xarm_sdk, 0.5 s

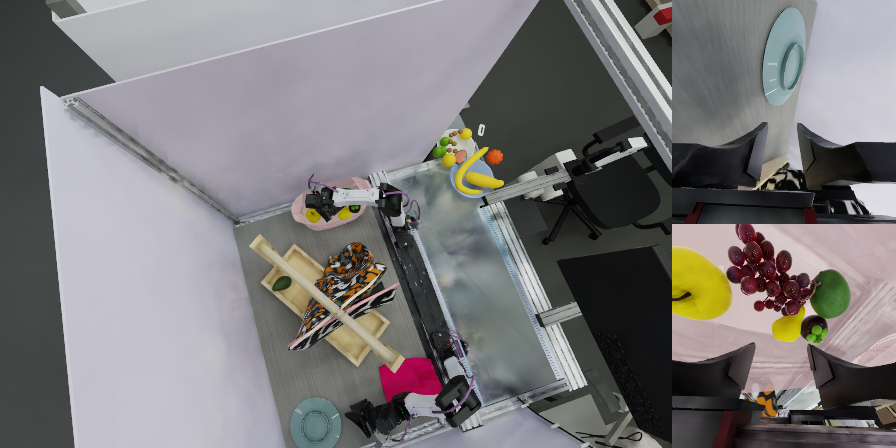R 272 -461 105, -15 -25 -96, -90 -37 24, 85. L 477 378 83, 85 15 -50, 49 8 87, 45. Camera 389 -95 1432, -7 -22 -97, -95 30 0
right.set_servo_cartesian([272.2, -461.4, 104.5, 166.0, -9.7, -65.1])
right.set_gripper_position(838)
left.set_servo_cartesian([477.3, 377.6, 83.5, 119.8, -0.3, 100.0])
left.set_gripper_position(444)

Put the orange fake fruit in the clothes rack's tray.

right.set_servo_cartesian([260.2, -449.2, 89.1, 159.1, -10.6, -87.1])
right.set_gripper_position(778)
left.set_gripper_position(455)
